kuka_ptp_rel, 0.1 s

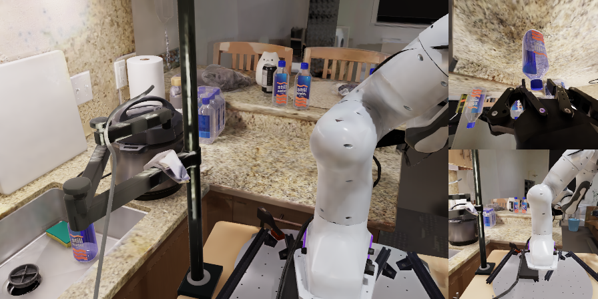R joints -107 42 75 -148 -142 187 70, 437 0 323, 60 39 -70, -55 84 -1, 55. Camera -768 47 823, 87 24 -43, 27 -96 0

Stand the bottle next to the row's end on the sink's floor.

PTP_REL {A1 0.02, A2 0.02, A3 -0.02, A4 0.02, A5 -0.07, A6 0.02, A7 0.10}
GRIP(55.0)
